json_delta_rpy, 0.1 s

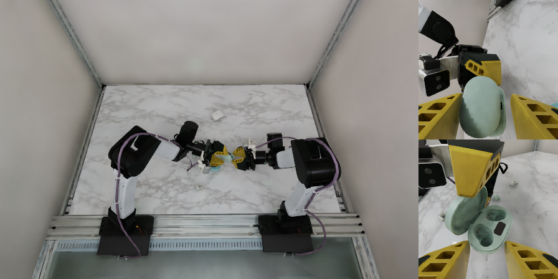R 265 -119 66, 12 95 -28, 98 -17 -14, 38. L 255 -76 90, -25 -94 -22, -26 28 -92, 52. Camera -167 -6 951, 51 -1 -86, -1 -100 1

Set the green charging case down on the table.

{"right": {"position": {"x": -0.2, "y": -0.4, "z": 0.1}, "grip": 0.37}, "left": {"position": {"x": 0.2, "y": 4.2, "z": 0.4}, "rotation": {"roll": 0.1, "pitch": 0.3, "yaw": -0.1}, "grip": 0.54}}
